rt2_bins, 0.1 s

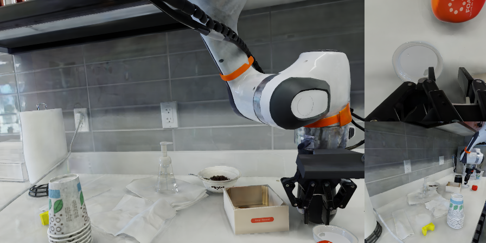R 504 -339 57, 12 3 -99, -24 97 0, 33. Camera -24 -301 334, 89 45 -10, 44 -89 -7

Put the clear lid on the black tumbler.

0 128 128 128 128 128 128 154
